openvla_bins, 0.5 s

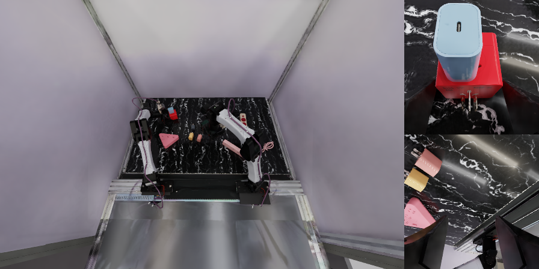R 37 15 904, 0 49 87, 49 76 -43, 62. L -262 -154 1184, 92 -14 36, 32 81 -50, 87. Camera 964, -2 -50 -86

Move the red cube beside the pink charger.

128 128 128 128 128 128 183 128 127 127 128 128 128 255
